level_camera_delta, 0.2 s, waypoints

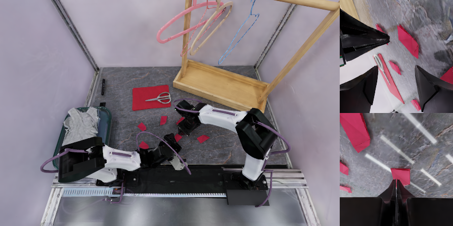R 40 817 341, -13 98 15, 62 20 -76, 0. L -15 800 292, 55 58 60, -36 82 -45, 57. Camera 857, -2 87 49, 100 3 0

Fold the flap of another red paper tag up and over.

R501500500500501500500 L500501499500499501501
